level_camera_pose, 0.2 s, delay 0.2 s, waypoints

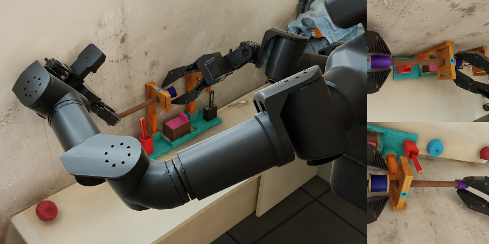R -35 725 1070, -78 61 11, -47 -70 53, 43. L -181 714 945, 37 78 50, 65 16 -74, 23. Camera 904, 0 61 79, 100 0 0
R491681518422561511453430553043 L455679486537578550565516426023

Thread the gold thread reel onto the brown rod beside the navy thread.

R495678517422561512453430553044 L455679486537578550565516426002
